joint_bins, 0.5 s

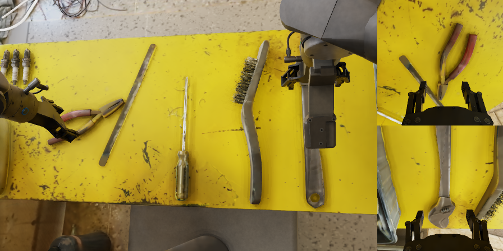R joints 90 48 -126 -97 -34 -34 44, 364 -258 118, 0 0 -100, -4 100 0, 71. L joints -84 53 125 -107 89 -52 -17, 300 236 88, 0 -1 -100, 77 63 0, 58. Camera 156 -206 843, 18 23 -96, 4 -97 -22

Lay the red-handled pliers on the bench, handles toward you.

128 128 128 128 128 128 128 254 117 106 143 141 159 132 165 229
